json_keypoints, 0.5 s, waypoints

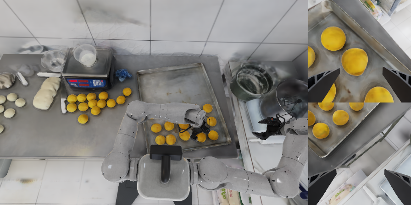R 284 -607 155, 27 34 -90, 79 -61 0, 88. L 240 -253 82, -21 -34 -92, -85 53 0, 89. Camera -14 49 1135, 41 1 -91, 5 -100 1
{"right": {"points": [251.7, -648.4, 263.0, 241.1, -574.1, 154.8, 327.0, -640.4, 155.2]}, "left": {"points": [266.1, -212.2, 192.1, 194.2, -224.3, 82.4, 286.5, -281.7, 82.1]}}

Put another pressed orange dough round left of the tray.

{"right": {"points": [251.5, -648.7, 263.0, 240.5, -573.9, 154.8, 327.2, -641.1, 155.2]}, "left": {"points": [247.6, -173.4, 196.7, 188.0, -207.8, 84.2, 296.7, -220.4, 83.7]}}
